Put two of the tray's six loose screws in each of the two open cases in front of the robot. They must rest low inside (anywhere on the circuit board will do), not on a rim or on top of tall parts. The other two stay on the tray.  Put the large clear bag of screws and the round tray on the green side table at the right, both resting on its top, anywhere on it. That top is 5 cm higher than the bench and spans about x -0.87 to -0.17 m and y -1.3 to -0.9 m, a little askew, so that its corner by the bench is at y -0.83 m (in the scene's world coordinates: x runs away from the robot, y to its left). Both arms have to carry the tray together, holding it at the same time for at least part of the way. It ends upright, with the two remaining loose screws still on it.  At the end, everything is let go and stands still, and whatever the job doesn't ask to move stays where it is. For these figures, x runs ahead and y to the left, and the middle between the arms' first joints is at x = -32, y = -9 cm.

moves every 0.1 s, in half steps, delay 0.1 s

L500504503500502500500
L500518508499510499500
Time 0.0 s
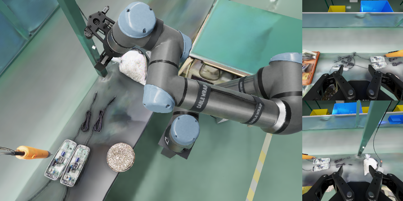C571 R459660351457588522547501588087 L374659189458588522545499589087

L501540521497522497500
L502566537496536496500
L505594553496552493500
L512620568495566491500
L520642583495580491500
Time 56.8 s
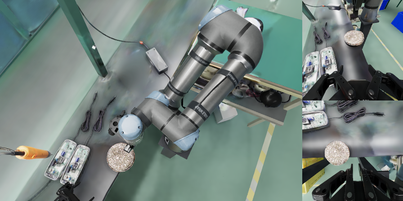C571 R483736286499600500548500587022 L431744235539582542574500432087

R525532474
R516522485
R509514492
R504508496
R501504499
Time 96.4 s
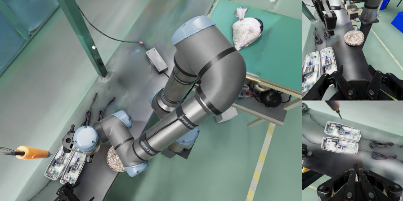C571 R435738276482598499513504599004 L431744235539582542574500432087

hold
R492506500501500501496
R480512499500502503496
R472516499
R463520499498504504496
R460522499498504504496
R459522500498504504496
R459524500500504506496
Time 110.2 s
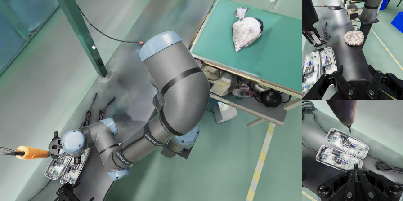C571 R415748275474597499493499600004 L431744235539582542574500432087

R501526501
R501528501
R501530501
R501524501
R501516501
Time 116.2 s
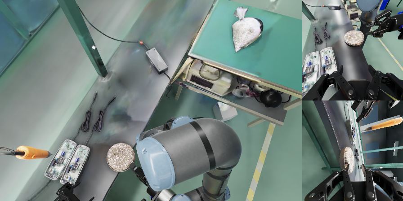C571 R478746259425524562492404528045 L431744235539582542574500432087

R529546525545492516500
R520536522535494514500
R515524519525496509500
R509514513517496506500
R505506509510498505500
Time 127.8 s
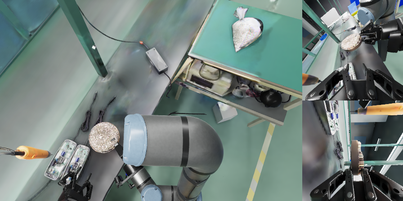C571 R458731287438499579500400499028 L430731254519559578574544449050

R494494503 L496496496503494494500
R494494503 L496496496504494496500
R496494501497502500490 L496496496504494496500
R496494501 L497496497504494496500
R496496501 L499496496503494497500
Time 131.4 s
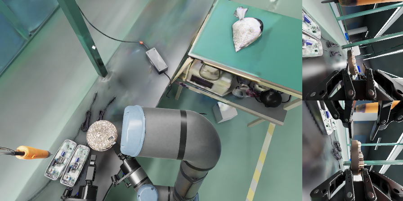C571 R456729288440500580500400500028 L439726271507498600515401497050

L496516501497492476500
L497508500498496489500
L500504500497498494500
hold
hold
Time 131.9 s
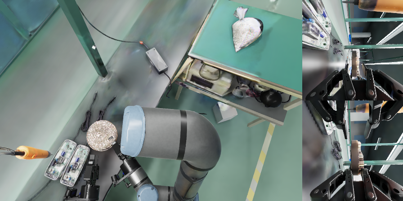C571 R456729288440500580500400500028 L439729271503500600500400500050

hold
hold
hold
hold
hold
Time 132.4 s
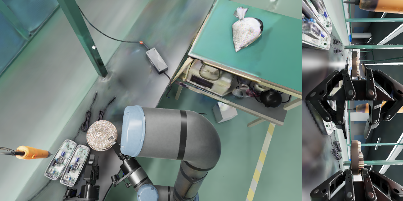C571 R456729288440500580500400500028 L438729271502501600500400501050

hold
L500500508
L499500520
L500500530
L500502535
L500502538
L502502540
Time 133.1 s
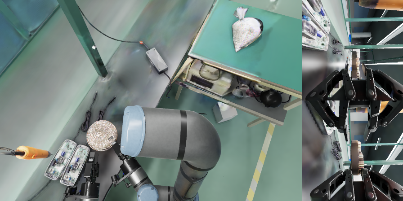C571 R456729288440499580500400499028 L438729274503501600500400501050

L500502541
L501502542
L501502542
L501502542
L502502531
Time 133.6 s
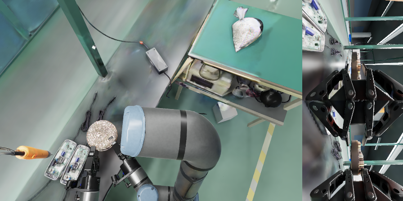C571 R456729288440499580500400499028 L439729280503500600500400500050

L501502521
L500502511
L500502506
L500502503501500499460
L500502500501500499460
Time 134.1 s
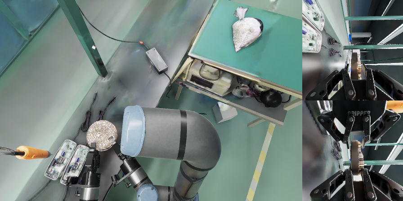C571 R456729288440499580500400499028 L439729283503500600500400500050

L500502500501500499460
hold
L501502499500500500460
L501500499500500500471
L501500499500500500471
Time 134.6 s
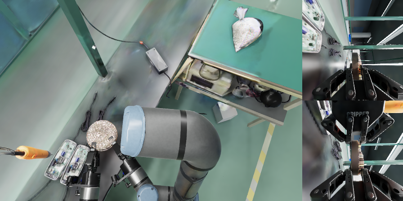C571 R456729288440499580500400499028 L438729283502500600500400500028

L501500499500500500471
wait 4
R501500510500502500490 L501500510499502501490
R499500520500504500490 L502500523499504501490
R500500530500506500490 L502500534499506501490
R500500538500508500490 L501500542500508500490
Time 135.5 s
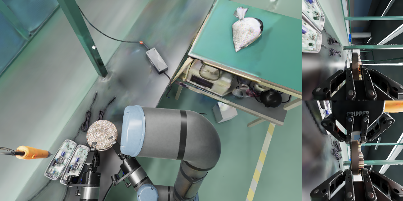C571 R456729289440500580500400499028 L439729284502500600500400500028

R500500541500508500490 L501500545500508500490
R501500542500508500490 L501500548500508500490
R500500544500508500490 L501500548500508500490
R500500544500508500490 L501500548500508500490
R500500544500508500490 L500498550500508500490
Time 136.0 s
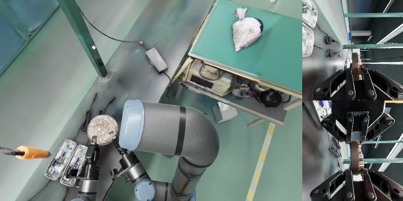C571 R456729294444499583500400499028 L438729290506500600500400500028

R500500544500508500490 L501498548500508500490
R500500544500508500490 L501498548500508500490
R500500544499508499490 L503498550500510500490
R501500545497508500490 L503500550500510500490
R501500542497506500490 L504500548500510500490
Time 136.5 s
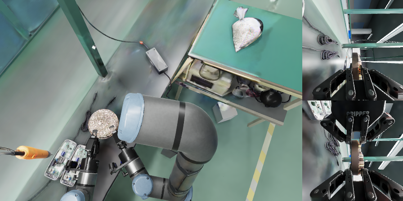C571 R456729301448499585500400499028 L438729298511500599500400500028

R503500544500506500490 L504500548500508500490
R504500543500508500490 L504500548500508500490
R504500543500508500490 L505500550500508500490
R504498543500508500490 L506498547500508500490
R506498541500508500490 L507498548500508500490
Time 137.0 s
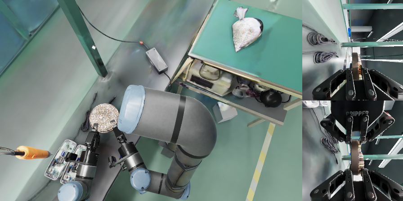C571 R456729307451500587500400500028 L439729304515499599500400499028

R506500541500508500490 L507498548499510501490
R507500543500508500490 L508500550497510500490
R507500540500508500490 L508500547497510500490
R509500541500508500490 L510500548500510500490
R509500541500508500490 L511500547500510500490
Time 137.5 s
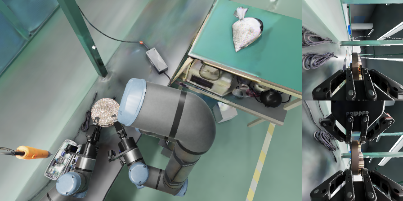C571 R458729314455500589500400500028 L440729312519500598500400500028

R510500543500508500490 L511498547500510500490
R510500540500508500490 L513498546500508500490
R511500541500508500490 L513498546500508500490
R511500541500510500490 L514498547500508500490
R513500543500510500490 L513498549500510500490
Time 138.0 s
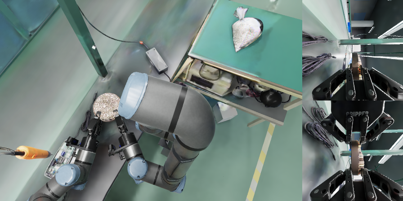C571 R459729320459500591500400500028 L441729318523500597500400500028

R511500541500510500490 L514500547500510500490
R511500541500508500490 L513500546500510500490
R510500540500508500490 L513500546500510500490
R510500540500508500490 L513498546500510500490
R510500540500508500490 L513498546500510500490
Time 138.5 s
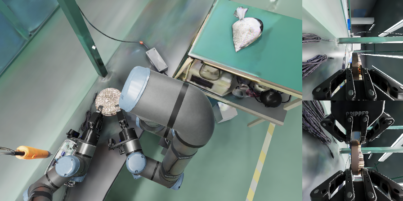C571 R461729326464500593500400500028 L443729326528500596500400500028

R509500530500506500490 L510498534500506500490
R505500520 L508498523
R502500511 L505498514500502500527
R501500507 L504500507499502501527
L501498504499502501527
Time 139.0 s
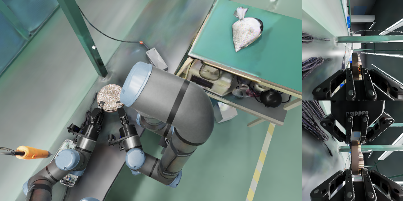C571 R462729330466500594500400500028 L444729330531500595500400500028

L503498503499502501527
L501498501500500500527
L499498501500500500512
hold
hold
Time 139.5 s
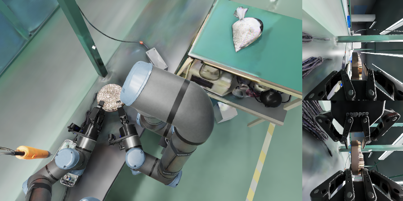C571 R462729331466500594500400500028 L444729331532500595500400500056

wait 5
L498498489
L494496479
L493492469
L490490463
L490486460
L490482457
L493482463
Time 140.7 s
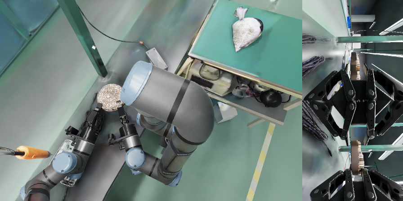C571 R462729331466500594500400500028 L443728327532500595500400500056

L494478464
L495474466
L495472466
L495470469
L495472469
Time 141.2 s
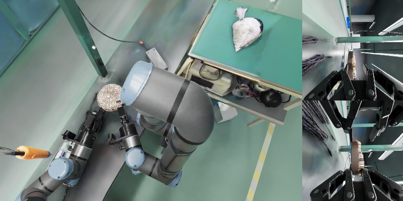C571 R462729331466500594500400500028 L441724321532500595500400500056

L497472473
L497474473
L499480479
L498482480500500500531
L499484482500500500531
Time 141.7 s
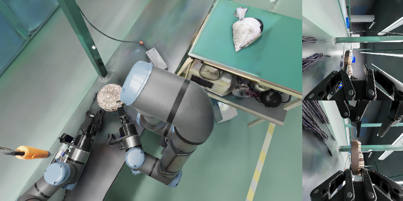C571 R462729331466500594500400500028 L440720317532500595500400500056

L501484483500500500531
L499486484500500500531
L499486484500500500523
L500488486500500500508
L500488486
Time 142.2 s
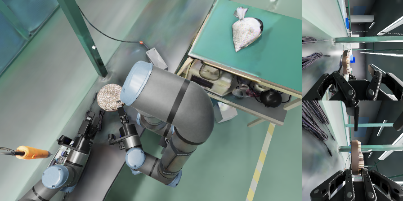C571 R462729331466500594500400500028 L440718315531500595500400500087

L500490489
L500490489
L502492490
L500492492
L500494492
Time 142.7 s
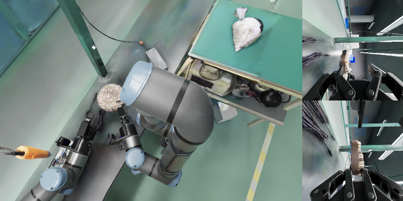C571 R462729331466500594500400500028 L440716314531500595500400500087

L502494493
L502494493
L502494493
L502494493
L502494493
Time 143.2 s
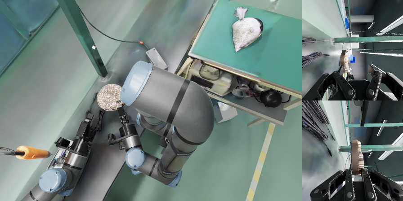C571 R462729331466500594500400500028 L439715313531500595500400500087

L502496493
L502496493
L502496493
L502496493
L502496493
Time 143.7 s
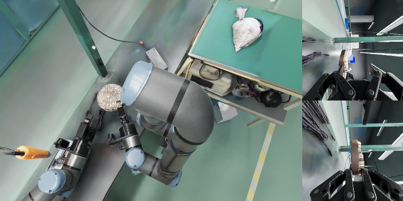C571 R462729331466500594500400500028 L439714312531500595500400500087

L502498496
L502498496
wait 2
R501500501
R502500511500504500490
R508500526500508500490
R513502546500516500490
R520504566500522500490
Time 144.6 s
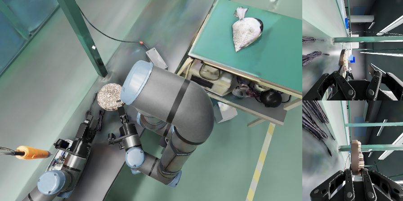C571 R463729332468500595500400500028 L439714311531500595500400500087

R528506586500528500490
R539506603500534500490
R551508619500538500490
R566508632500544500490
R583510644500548500490
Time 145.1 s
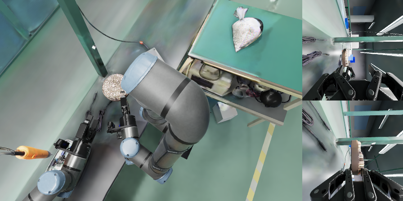C571 R467730345482500598500400500028 L439714311531500595500400500087

R600510650500552500490
R618510655500554500490
R636512657500558500490
R656512655500560500490
R675512649500562500490
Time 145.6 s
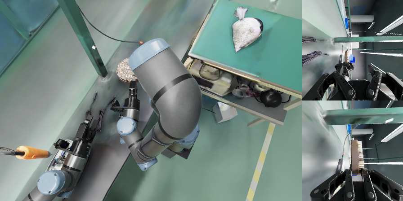C571 R482731368509500600500400500028 L439714311531500595500400500087

R692512641500562500490
R707514627500564500490
R718514613500564500490
R726514595500562500490
R734514577500562500490
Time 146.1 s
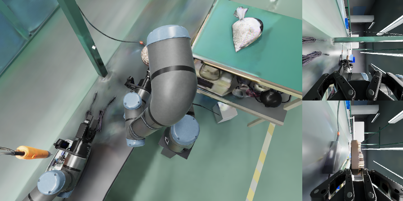C571 R507733387538500593500400500028 L439714311531500595500400500087

R733512559500560500490
R732512540500556500490
R724512523500554500490
R713512508500550500490
R698510498500546500490
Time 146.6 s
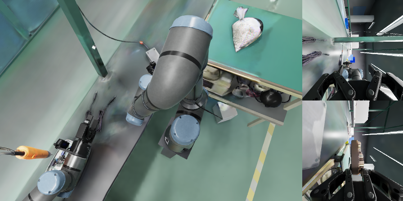C571 R545735397566500575500400500028 L439714311531500595500400500087

R679510489501542501490
R659508483501536501490
R634508479501532501490
R605506481500524500490
R576504484500518500490
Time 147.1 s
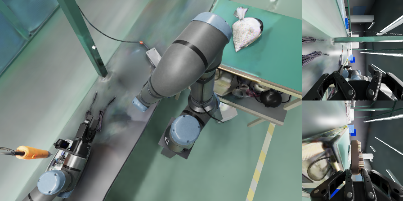C571 R571736396581500559500400500028 L439714311531500595500400500087

R548502490500512500490
R527502494500506500490
R514502498
R507500499
hold
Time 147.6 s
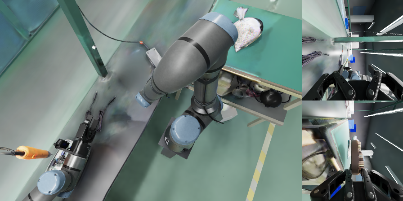C571 R579737394584500554500400500028 L439714311531500595500400500087

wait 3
R500512500
R500524500
R500534500
R500542500
R500544500
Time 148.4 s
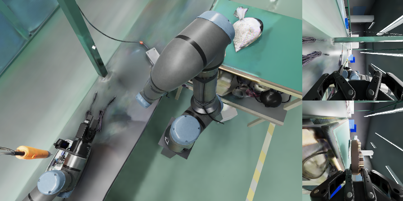C571 R579738394584500554500400500028 L439714311531500595500400500087

R500546500
R500536500
R499526499
R499514499
R499508499
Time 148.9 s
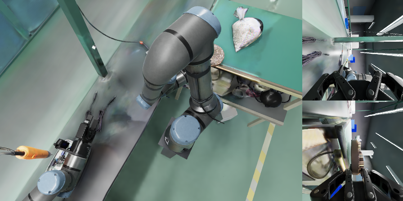C571 R579745394584500554500400500028 L439714311531500595500400500087

R499504499500500500515
R500502500500500500515
R500502500500500500515
R499500501500500500515
R499500501500500500512
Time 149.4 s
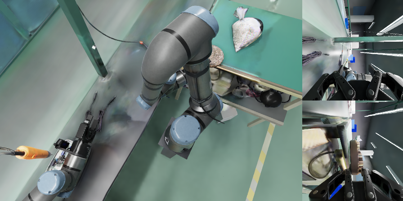C571 R579745394584500554500400500038 L439714311531500595500400500087

hold
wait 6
R498500489
R494500479
R490500469
R487500463
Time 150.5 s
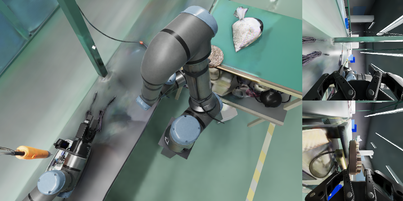C571 R578745394584500554500400500044 L439714311531500595500400500087

R484500460
R483500458
R486488461
R487478466
R492464477
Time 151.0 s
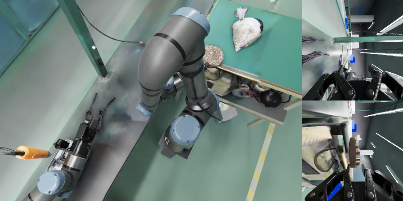C571 R576745388584500554500400500044 L439714311531500595500400500087

R498452486
R502458496
R504468504
R507480510
R508490514
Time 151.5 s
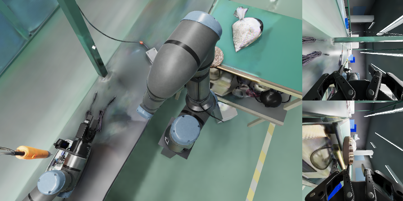C571 R575740386584500554500400500044 L439714311531500595500400500087

R508494517
R508498520
R509498522
R508500523
R509500524
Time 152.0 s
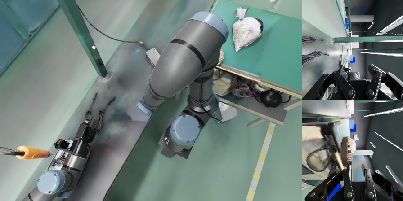C571 R577738388584500554500400500044 L439714311531500595500400500087

R511500523
R511500523
R511500523
R511500523
R511500523
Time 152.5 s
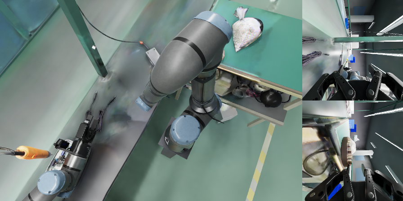C571 R578738392584500554500400500044 L439714311531500595500400500087

R508500523
R508502523
R508502523
R509502524
R500500500
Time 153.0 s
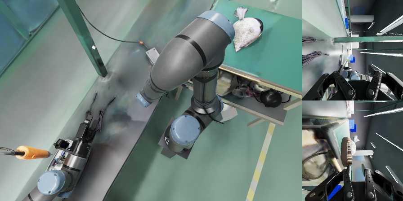C571 R579738395584500554500400500044 L439714311531500595500400500087

hold
R499500496
R499500496
hold
hold
